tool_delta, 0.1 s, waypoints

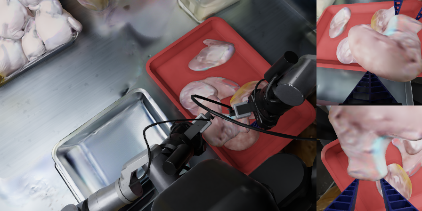R 296 875 262, -20 98 -8, -22 3 97, 45. L 132 887 235, 49 65 58, 71 9 -70, 0. Camera 1026, 0 94 33, 100 0 0

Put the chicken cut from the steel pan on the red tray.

R498504506500503502499 L509515510498501501500
